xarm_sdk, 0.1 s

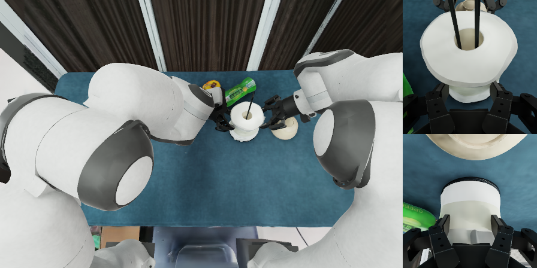R 523 -233 87, -3 70 -71, -100 -5 0, 58. L 516 -110 83, 4 -69 -73, -100 -6 1, 58. Camera 102 -12 861, 41 2 -91, 2 -100 -2
right.set_servo_cartesian([522.8, -233.1, 86.7, 180.0, 44.5, -87.3])
right.set_gripper_position(576)
left.set_servo_cartesian([516.5, -110.2, 83.3, 179.4, -43.4, -86.1])
left.set_gripper_position(577)

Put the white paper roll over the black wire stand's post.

right.set_servo_cartesian([522.7, -222.0, 81.1, 179.8, 45.6, -87.0])
right.set_gripper_position(580)
left.set_servo_cartesian([517.0, -122.1, 79.9, 179.4, -44.4, -86.3])
left.set_gripper_position(580)
